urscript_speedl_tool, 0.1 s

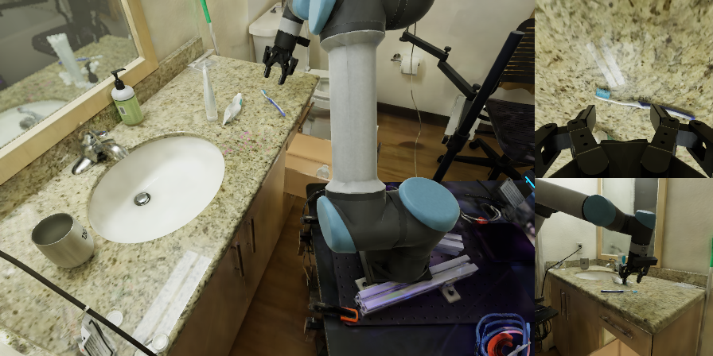R 24 549 998, -30 91 -27, 72 3 -69, 62. Camera 618, 0 74 67, 100 0 0

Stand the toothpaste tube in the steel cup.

speedl(in_tool([-0.109, -0.087, 0.039, -0.28, 0.09, -0.61]), a=5)
rq_move(70)
